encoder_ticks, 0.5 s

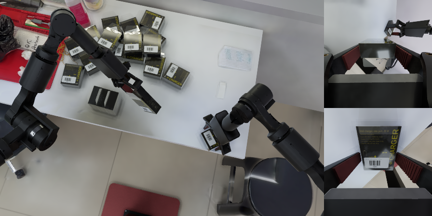R joints -46 48 54 -95 70 94 108, 433 -248 19, -4 6 -100, -77 -63 -1, 84. L joints 17 98 -108 -52 -45 109 -26, 487 36 167, -29 -66 -69, -17 -68 72, 74. Camera 208 -105 1130, 26 6 -96, 23 -97 0
1524,2596,2666,969,2850,3115,3273,84,2239,3163,823,1453,1531,3293,1747,74

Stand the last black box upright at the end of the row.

1521,2598,2665,969,2847,3113,3274,69,2235,3164,934,1434,1563,3311,1908,69
